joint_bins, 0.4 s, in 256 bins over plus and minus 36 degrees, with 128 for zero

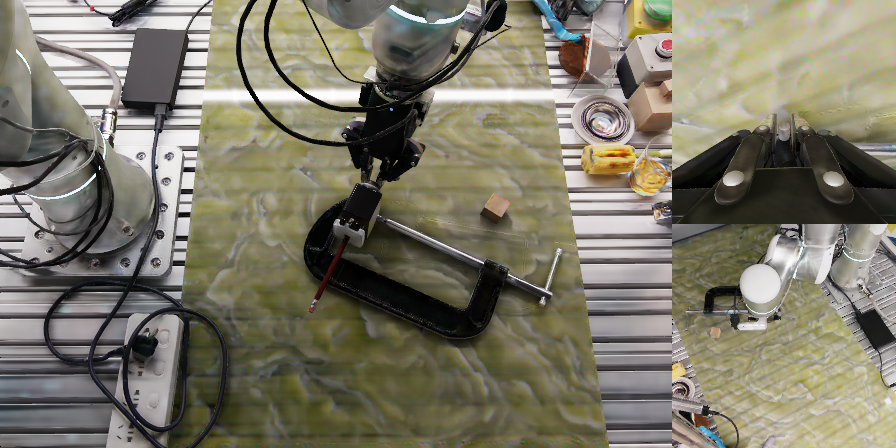R joints 12 -26 12 131 -26 50 -18, 417 37 26, -13 -27 -95, 90 -43 0, 11. Camera 358 -358 835, 0 37 -93, 100 0 0

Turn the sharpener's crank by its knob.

124 126 126 118 130 122 119 0
